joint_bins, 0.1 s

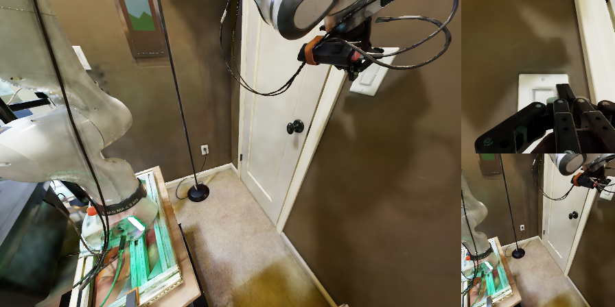R joints -39 4 24 -113 17 159 -25, 703 -191 1147, 69 -5 -72, 8 100 0, 0. Camera 139 -420 1222, 41 69 -59, 86 -52 -1

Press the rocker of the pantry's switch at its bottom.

129 132 127 132 124 128 131 0
